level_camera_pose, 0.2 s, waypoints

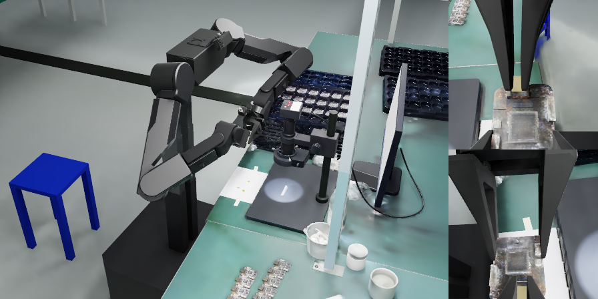R 64 1065 1619, 32 66 68, 88 4 -47, 6. L 78 1090 1657, -38 46 -80, -90 1 43, 35. Base. Camera 1295, 0 56 83, 100 0 0
R516766655532566568588504453006 L520772664462546420410501543035 B500500500

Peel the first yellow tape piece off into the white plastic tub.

R516764654532567567588504453000 L520772664462546420410501543000
